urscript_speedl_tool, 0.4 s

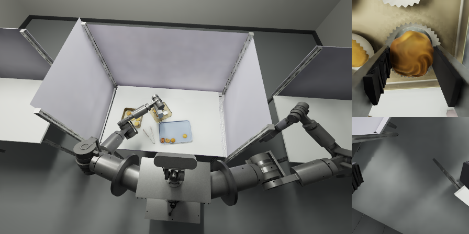R 635 1057 392, 0 100 1, 81 -1 58, 96. L -154 1386 736, 1 100 0, 44 0 -90, 38. Camera 1428, 1 89 46, 100 -1 0

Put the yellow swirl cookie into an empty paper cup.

speedl(in_tool([0.000, 0.000, 0.000, 0.00, 0.00, 0.00]), a=5) # right
rq_move(0) # right
speedl(in_tool([-0.001, -0.003, 0.003, -0.01, -0.03, -0.01]), a=5) # left
rq_move(115) # left
